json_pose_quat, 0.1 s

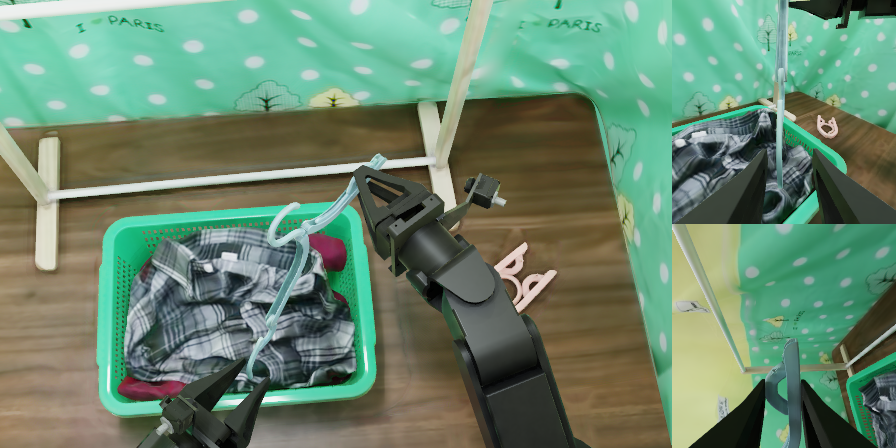R 474 -26 346, 86 49 -9, -7 -7 -100, 27. L 315 127 207, 69 -72 -4, -71 -69 11, 35. Camera 89 59 1156, 39 -5 -92, -14 -99 0
{"right": {"position": [0.474, -0.026, 0.346], "rotation": [0.578, -0.644, 0.363, -0.345], "gripper": 0.027}, "left": {"position": [0.315, 0.127, 0.207], "rotation": [0.307, 0.679, -0.244, 0.620], "gripper": 0.035}}

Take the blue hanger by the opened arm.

{"right": {"gripper": 0.000}, "left": {"position": [0.334, 0.116, 0.250], "rotation": [0.303, 0.668, -0.251, 0.632], "gripper": 0.036}}
